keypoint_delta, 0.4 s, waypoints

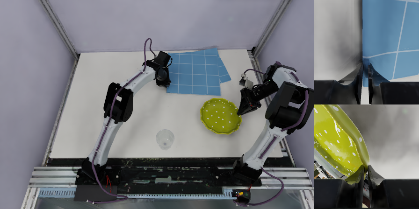R 376 784 398, -58 81 -8, 80 59 10, 8. L 29 842 612, 27 87 42, 96 -28 -4, 8. Camera 860, -3 87 50, 100 3 0

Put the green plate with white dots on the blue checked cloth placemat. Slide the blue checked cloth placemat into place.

R342496540507507515494497510 L422488351494496510510492509
